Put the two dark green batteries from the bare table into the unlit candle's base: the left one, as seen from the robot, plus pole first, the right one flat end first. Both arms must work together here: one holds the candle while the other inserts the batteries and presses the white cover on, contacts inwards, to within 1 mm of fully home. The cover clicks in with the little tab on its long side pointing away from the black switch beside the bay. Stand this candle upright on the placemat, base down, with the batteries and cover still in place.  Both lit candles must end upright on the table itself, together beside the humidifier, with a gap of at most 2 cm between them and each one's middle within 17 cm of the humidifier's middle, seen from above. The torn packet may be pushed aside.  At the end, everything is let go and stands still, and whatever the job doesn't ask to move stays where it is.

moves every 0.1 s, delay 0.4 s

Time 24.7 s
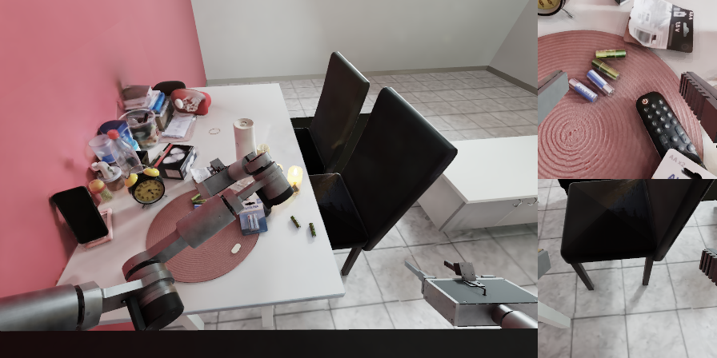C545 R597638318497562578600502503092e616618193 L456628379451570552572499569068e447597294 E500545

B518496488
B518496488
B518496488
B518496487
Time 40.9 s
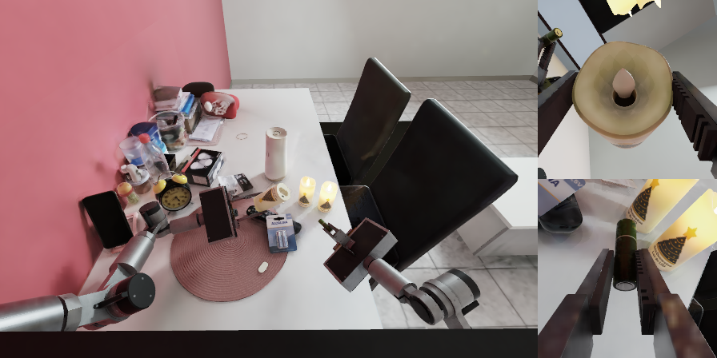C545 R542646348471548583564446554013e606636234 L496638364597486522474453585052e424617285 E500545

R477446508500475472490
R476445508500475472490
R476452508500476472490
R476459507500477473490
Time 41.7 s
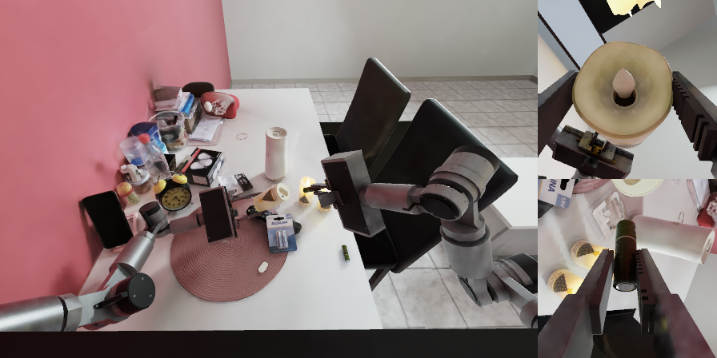C545 R527610354466567566459426554013e599613294 L496638364597486522474453585052e424617285 E500545

R493507502501497498490
R498501500
hold
hold
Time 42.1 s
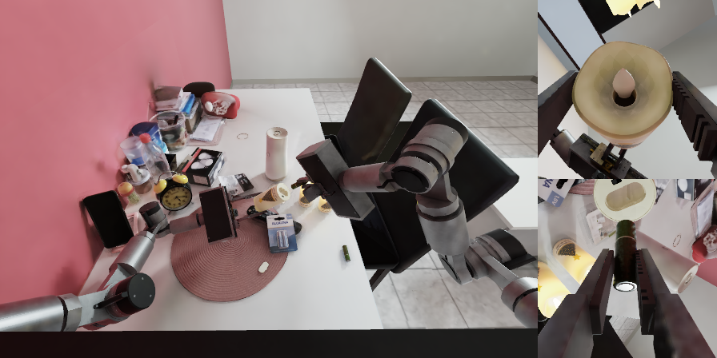C545 R519609356468570563440433544013e590606300 L496638364597486522474453585052e424617285 E500545

hold
R499503500
R499506501
R498506501
R498506500e490510490
R498507500e488512488
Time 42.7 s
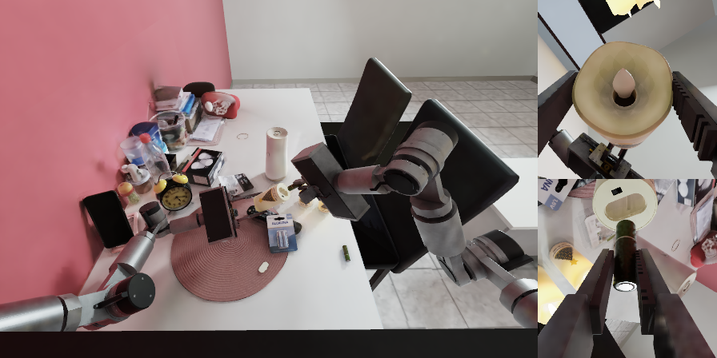C545 R518610356467570563439433542013e590607299 L496638364597486522474453585052e424617285 E500545

R498508499
R499503500
hold
hold
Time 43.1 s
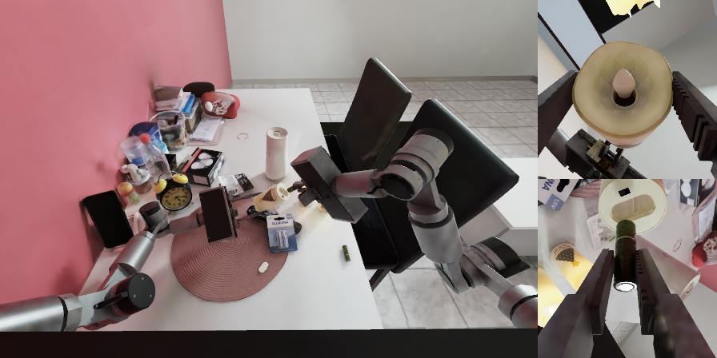C545 R517613356467570563439433542013e589610297 L496638364597486522474453585052e424617285 E500545

hold
R499500500
R499500500
R498501501
R497501501e491503495
R497502501e489504494
R496503501
R495505501
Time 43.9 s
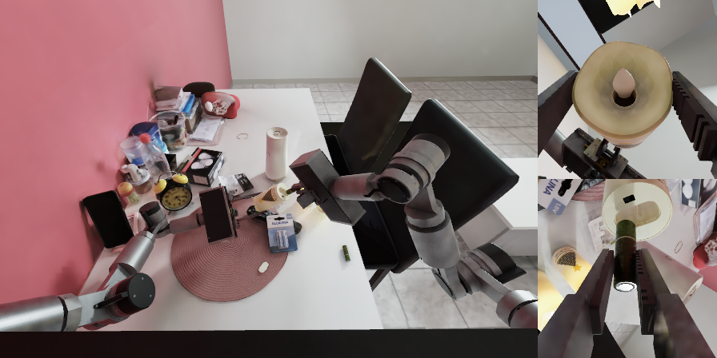C545 R517615356467570563439433543013e588612295 L496638364597486522474453585052e424617285 E500545

R494506502
R493507502
R492508502e491504494
R493507502e491504493
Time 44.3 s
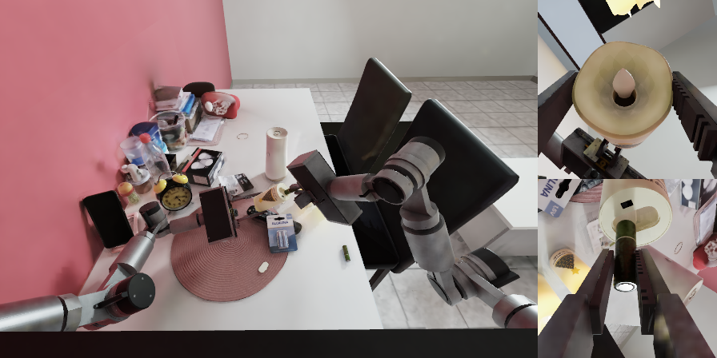C545 R515616357467570563439433542013e585613293 L496638364597486522474453585052e424617285 E500545

R494505501
R497502500
hold
hold
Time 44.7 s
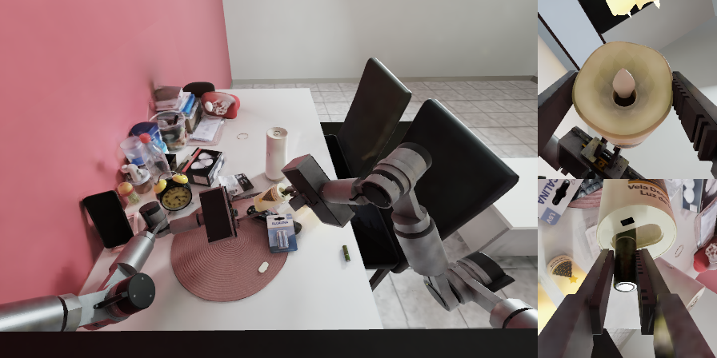C545 R513619358467570563439433542013e583615292 L496638364596486522474454585052e424617285 E500545

hold
R500500500500501500526
R500500500500500500526
R500500500500500500519
R500500500500500500506
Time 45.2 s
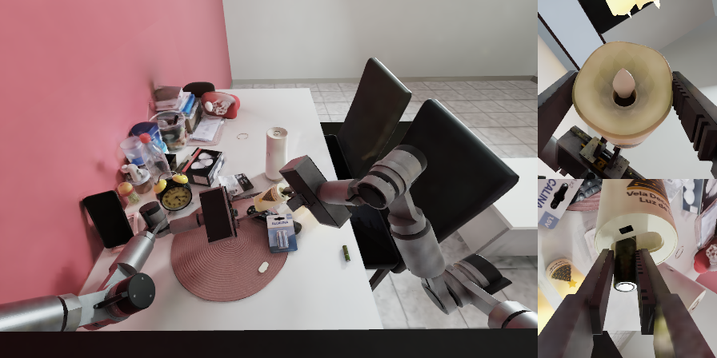C545 R512620358467570563439433543013e582616291 L496638364596486522474454585052e424617285 E500545

hold
hold
hold
R506491496
